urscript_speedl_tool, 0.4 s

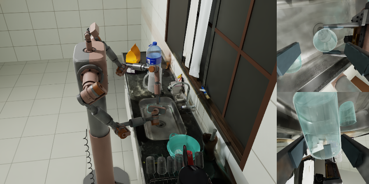R 177 1306 1667, 19 49 85, -97 -3 23, 56. L 175 1268 1703, 6 89 -45, -19 -44 -88, 78. Camera 1445, 0 56 83, 100 0 0

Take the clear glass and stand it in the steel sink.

speedl(in_tool([0.004, 0.001, -0.001, 0.00, 0.01, -0.01]), a=5) # right
rq_move(91) # right
speedl(in_tool([0.000, 0.000, 0.000, 0.00, 0.00, 0.00]), a=5) # left
rq_move(0) # left
